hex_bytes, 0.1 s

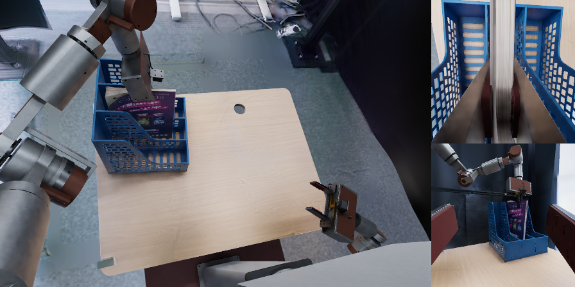R 427 697 169, -89 -34 29, 31 0 95, 70. L -47 672 427, 26 96 -8, 11 -11 -99, 7. Camera 923, 19 90 40, 98 -20 0

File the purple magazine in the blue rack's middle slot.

8008008008008008002958008008007F97FE7F9FFF
